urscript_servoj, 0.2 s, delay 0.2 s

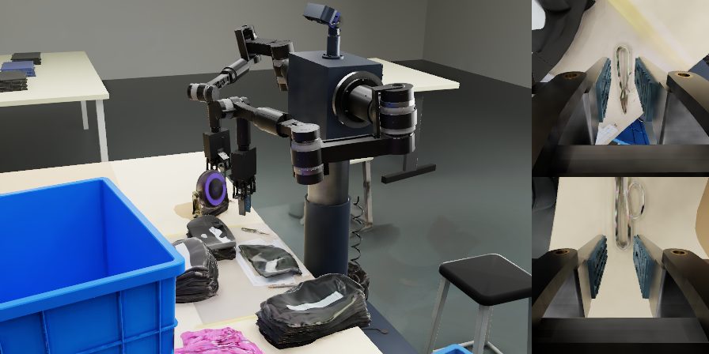R joints -14 13 -120 82 83 -66, 281 -354 57, -5 -2 -100, 94 35 -5, 24. L joints 6 104 -63 96 -89 152, 285 -36 79, 0 1 -100, -75 -66 0, 21. Camera 851 1742 872, -32 -88 -34, -94 34 0
servoj([-0.2399, 0.2267, -2.0956, 1.4271, 1.4422, -1.1606]) # right
rq_move(184) # right
servoj([0.1121, 1.8111, -1.1017, 1.6815, -1.5519, 2.6459]) # left
rq_move(191) # left

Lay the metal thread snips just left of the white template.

rq_move(176) # right
servoj([0.1820, 1.8016, -1.1042, 1.7480, -1.5276, 2.6586]) # left
rq_move(176) # left
